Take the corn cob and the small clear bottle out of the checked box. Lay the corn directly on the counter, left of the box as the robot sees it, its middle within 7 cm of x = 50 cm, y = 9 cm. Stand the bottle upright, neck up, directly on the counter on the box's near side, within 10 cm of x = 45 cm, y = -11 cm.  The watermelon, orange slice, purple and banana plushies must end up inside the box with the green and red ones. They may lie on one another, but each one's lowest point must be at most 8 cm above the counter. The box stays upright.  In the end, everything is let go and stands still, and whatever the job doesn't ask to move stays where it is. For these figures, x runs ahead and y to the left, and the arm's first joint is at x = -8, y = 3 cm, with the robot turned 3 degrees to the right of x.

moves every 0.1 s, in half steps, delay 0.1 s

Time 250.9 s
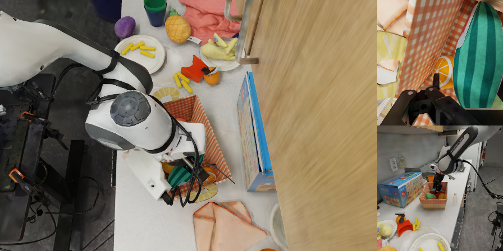C562 R507700320534594502438520576071e389577337

R499476499
R496444498
R493418498
R487406501499498501500
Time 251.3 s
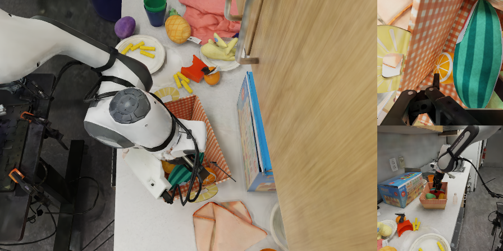C562 R507696321534594503438520576071e388575338

R481404503496494504500
R468428515487480512500
R460454525479466519500
R449480542469448528492
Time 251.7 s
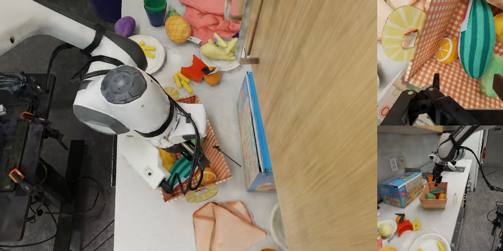C562 R505683323531595503433519572071e381570340

R444496555460434533492
R443502562454424538490
R445502565451418538500
R450498561451418538493
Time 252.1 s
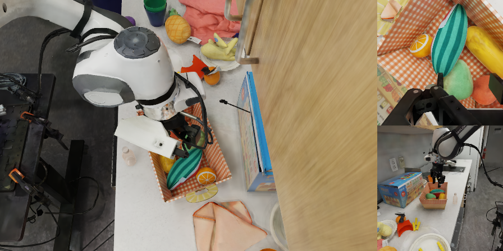C562 R495681333514599494410515542061e378567344

R456496555453420537500
R465494548457428533493
R472494541461434529500
R484494530469446522495
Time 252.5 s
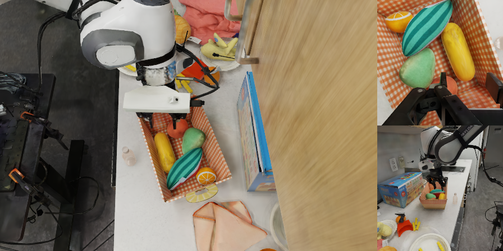C562 R485682343500597475400500501053e377566350

R492494524475456517500
R499494514481468512500
R505494509484476506500
R513494502489484502500
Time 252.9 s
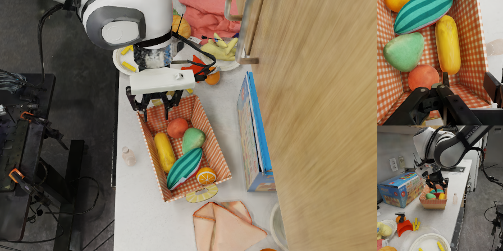C562 R480681348496593465403489481050e377566353

R516496499492490500500
R517496495493494498500
R517496495495496497500
R519496497495496497500
